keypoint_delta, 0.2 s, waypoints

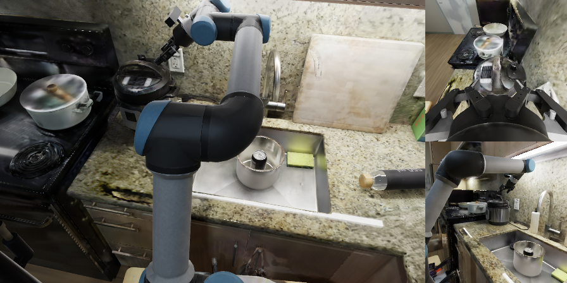R -191 521 932, -74 67 11, 15 0 99, 85. Camera 849, 0 72 69, 100 1 0

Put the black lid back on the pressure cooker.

done
